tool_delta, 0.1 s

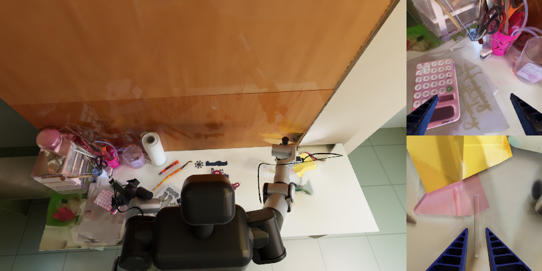R 475 1330 550, 31 95 3, 9 1 -100, 26. L -457 1148 376, -68 56 48, 58 0 82, 103. Camera 1353, -2 85 52, 100 2 0

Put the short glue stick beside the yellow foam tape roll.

R502501505500500500499 L500500500500500500501
